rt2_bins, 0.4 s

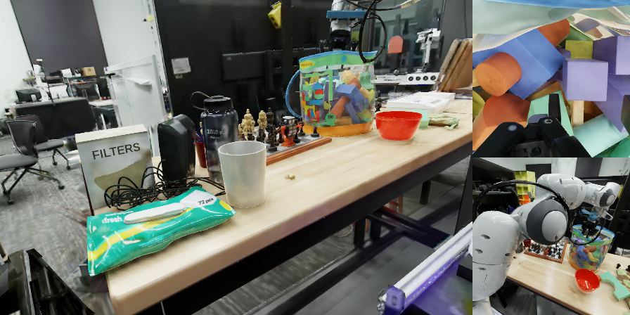R 611 -271 252, -6 25 -97, 76 64 12, 49. Camera -64 609 271, 81 -49 -32, -54 -84 -8

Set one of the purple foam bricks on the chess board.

0 129 133 106 131 132 127 109
